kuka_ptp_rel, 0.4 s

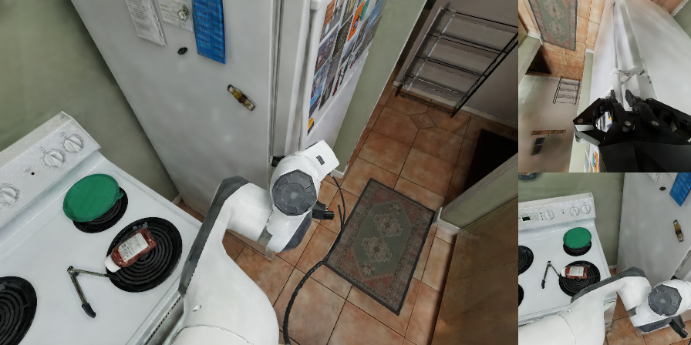R joints -19 -25 25 -144 26 166 -16, 576 37 275, 71 2 -70, -2 100 0, 30. Camera 130 35 878, 53 14 -84, 26 -97 0

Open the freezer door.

PTP_REL {A1 0.01, A2 -0.02, A3 0.00, A4 -0.05, A5 -0.15, A6 0.08, A7 0.22}
GRIP(27.8)
